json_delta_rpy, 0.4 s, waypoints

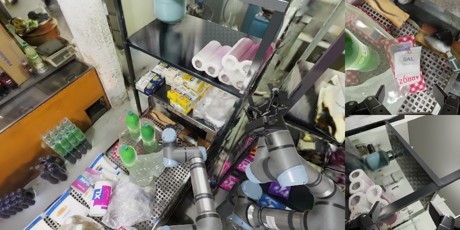R 239 -281 866, 72 -66 19, -41 -19 89, 88. L 554 -145 241, 19 -24 -95, -79 -62 0, 88. Camera 178 274 1341, 38 -45 -81, -76 -65 0

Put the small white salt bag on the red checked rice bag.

{"right": {"position": {"x": -0.4, "y": 0.6, "z": 0.0}, "rotation": {"roll": 0.2, "pitch": -0.1, "yaw": 0.0}}, "left": {"position": {"x": -1.7, "y": 1.8, "z": 1.4}, "rotation": {"roll": -0.1, "pitch": -0.1, "yaw": -0.9}}}
